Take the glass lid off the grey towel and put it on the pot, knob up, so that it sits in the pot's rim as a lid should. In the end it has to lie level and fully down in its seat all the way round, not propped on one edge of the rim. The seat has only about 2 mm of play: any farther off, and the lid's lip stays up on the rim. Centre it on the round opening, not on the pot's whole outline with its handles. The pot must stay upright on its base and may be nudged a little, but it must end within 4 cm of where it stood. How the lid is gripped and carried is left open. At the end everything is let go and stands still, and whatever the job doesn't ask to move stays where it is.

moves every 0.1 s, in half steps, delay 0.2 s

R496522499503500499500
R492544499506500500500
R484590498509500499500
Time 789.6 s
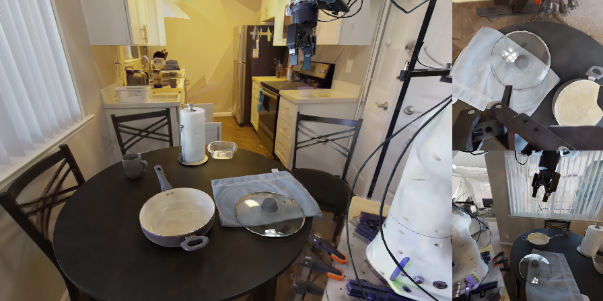C525 R557518429499597476434481427089e622460346

R479628494513500501500
R477660489513500499500
R478676485515500500500
R479682483515500500500
R479684483515500500500
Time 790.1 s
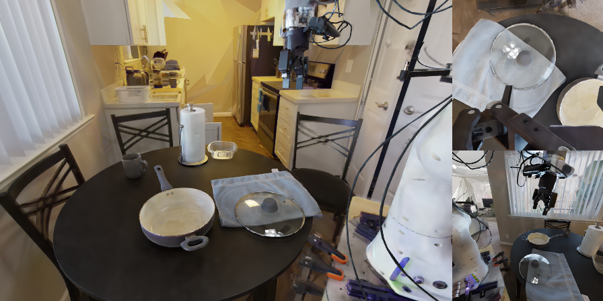C525 R553537430499598480434484426089e622460346

R477684487516502498500
R477686489514502497500
R478686491514502497500
R479686494514500497500
R480686496513500499500
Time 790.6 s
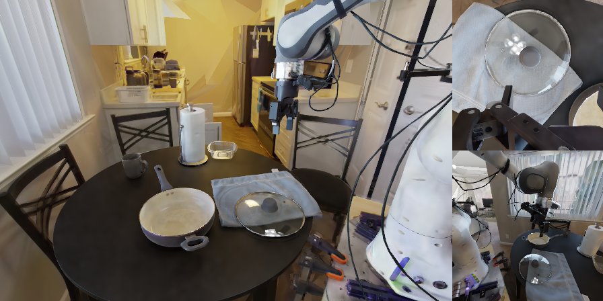C525 R548572427498599487435489425089e617459350

R479686498512502498500
R481676499512502498500
R483666500511502500500
R486644503511500500500
R490624504511500500500
